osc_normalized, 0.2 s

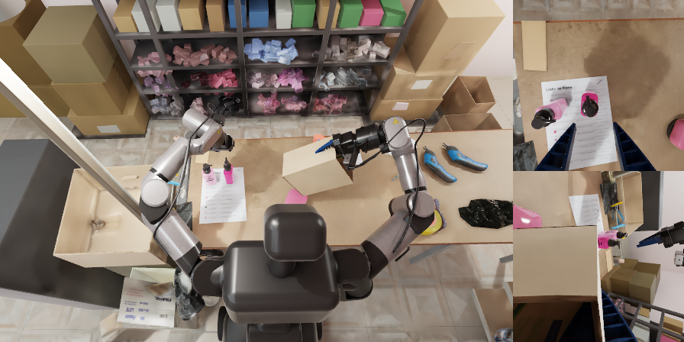R 455 -177 315, 5 82 -56, 11 56 82, 4. L 510 204 256, 34 -9 -94, -3 -100 9, 42. Camera -155 48 1209, 51 2 -86, 0 -100 -2

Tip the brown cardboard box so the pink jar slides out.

[0.011, -0.170, -0.174, -0.399, 0.077, -0.167, 1.00, 0.000, 0.000, 0.000, 0.000, 0.000, 0.000, 0.16]
